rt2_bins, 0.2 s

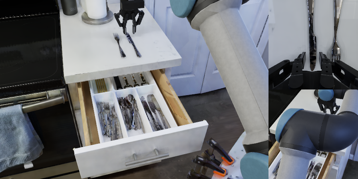R 759 -378 46, -1 1 -100, 69 72 0, 31. Camera 199 470 584, 40 -63 -66, -85 -53 0

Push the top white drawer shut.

0 116 139 161 128 128 128 210
